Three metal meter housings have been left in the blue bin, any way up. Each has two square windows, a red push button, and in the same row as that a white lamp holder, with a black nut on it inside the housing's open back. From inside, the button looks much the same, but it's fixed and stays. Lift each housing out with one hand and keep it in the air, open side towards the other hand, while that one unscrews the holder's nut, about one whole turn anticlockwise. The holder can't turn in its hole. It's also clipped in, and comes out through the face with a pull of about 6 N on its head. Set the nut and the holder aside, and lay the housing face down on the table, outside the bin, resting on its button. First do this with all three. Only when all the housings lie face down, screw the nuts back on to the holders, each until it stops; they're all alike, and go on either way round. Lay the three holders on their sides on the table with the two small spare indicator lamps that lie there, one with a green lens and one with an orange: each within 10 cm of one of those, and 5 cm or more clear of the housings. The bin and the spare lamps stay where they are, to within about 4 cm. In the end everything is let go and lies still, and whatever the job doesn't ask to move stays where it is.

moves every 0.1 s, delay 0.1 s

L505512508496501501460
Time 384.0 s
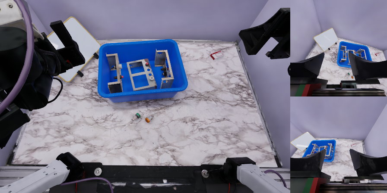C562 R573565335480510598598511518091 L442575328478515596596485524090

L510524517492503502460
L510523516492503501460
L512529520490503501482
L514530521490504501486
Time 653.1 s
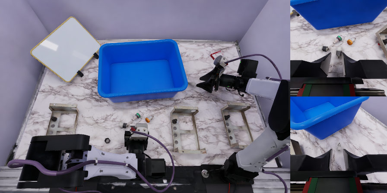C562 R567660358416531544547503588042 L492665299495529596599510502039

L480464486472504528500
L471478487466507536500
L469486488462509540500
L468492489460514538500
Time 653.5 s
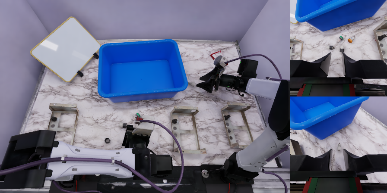C562 R567660358416531544547503588042 L488656297489549586594532494039

L469494487459517535500
L469497486457522530500
L472497486456525525500
L476498486456529519500
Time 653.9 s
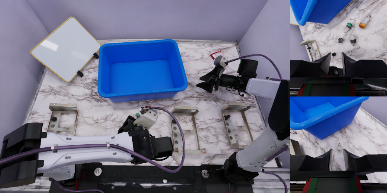C562 R567660358416531544547503588042 L479656295478572566577555466039

L479498486456532513500
L481500486457535507500
L481503487458538502500
L480511487462539497500
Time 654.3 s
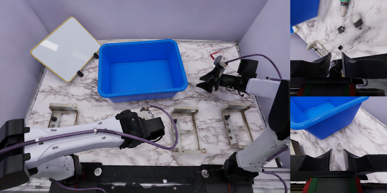C562 R567660358416531544547503588042 L472656293481590539557543430039

L478520487464539493500
L482524488470535490500
L490524492475531486500
L499519494481525485500
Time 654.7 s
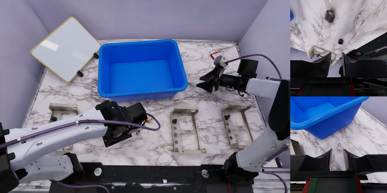C562 R567660358416531544547503588042 L461663290488598513534516407039

L503515496485521486500
L508508497491515488500
L509505498495510490500
L509502499497506492500
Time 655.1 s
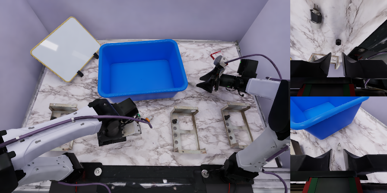C562 R567660358416531544547503588042 L460666289494600503521504402039

L508501499498504493500
L507501499498502493500
L507501499499502493500
L506501499499501494500
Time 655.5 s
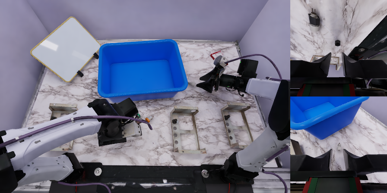C562 R567660358416531544547503588042 L461666289498600502518502402039

L504501499499501496500
L502501500
hold
hold
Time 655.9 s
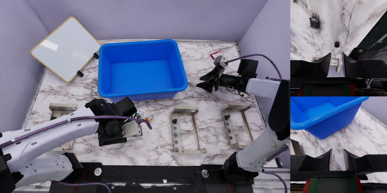C562 R567660358416531544547503588042 L462666289502600501518500402039

hold
hold
R498509504500502499510 L499508499500498502512
R496516506500503499510 L499514499500498502512
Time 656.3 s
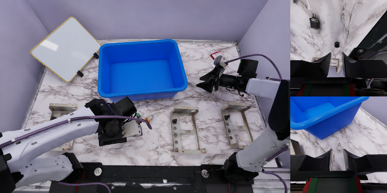C562 R567660359416531544547502588045 L462666289502600501517500402042

R495522507500504499507 L500519499500497502509
R496521504498504500500 L501516500501497502500
R494515503 L502512502502497501500
R492509503 L503510503502497501500
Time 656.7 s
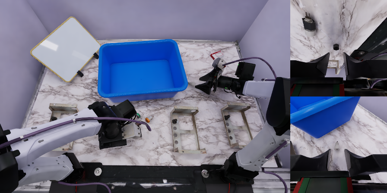C562 R568666361418531548551502586052 L462671288501600499518499402051

R491506501 L502507503502498501500
R491506498 L501505502
R492506496 L500502502
R493506496
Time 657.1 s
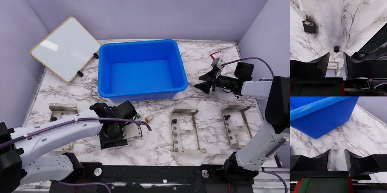C562 R567666362418530548551500586052 L462673289501600500519500402051

R491508497 L499505501
R490511497 L499508500
R490512498 L499509500
R492512499 L500509500
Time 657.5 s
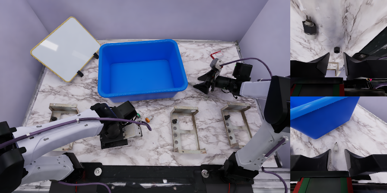C562 R566668362418531548550501586052 L462674288500600500520500402051

R493510501 L501509501
R493510501 L501510501
R493507500 L501507500
R494505499 L501504501
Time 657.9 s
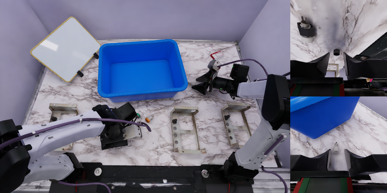C562 R565671363418531548551502586052 L462677288500600500520500402051

R496503498 L502501501
R496502498
R496503498
R496503497
